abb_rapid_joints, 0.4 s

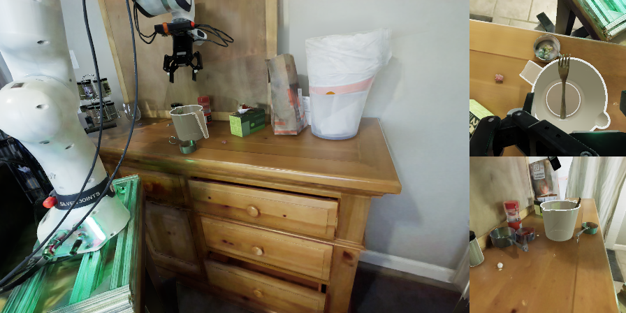R joints 6 12 46 -103 -12 83 -2, 324 337 226, -24 -41 -88, -86 52 0, 87. Camera 223 -579 347, 26 85 -45, 94 -33 -10
MoveAbsJ [6.4,12.0,46.5,-103.0,-12.0,82.6,-2.4], vmax, fine, tool0;
g_MoveTo 87.2;

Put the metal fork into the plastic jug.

Stop;
